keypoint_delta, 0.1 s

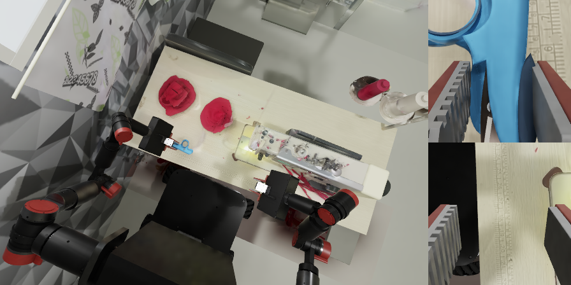R 153 823 -50, -46 87 20, 39 0 92, 36. L -177 979 117, 50 84 -21, -39 0 -92, 24. Camera 1044, 0 99 13, 100 0 0

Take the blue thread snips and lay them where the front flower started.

R498501500499499499499499499 L465513502508502522489502477
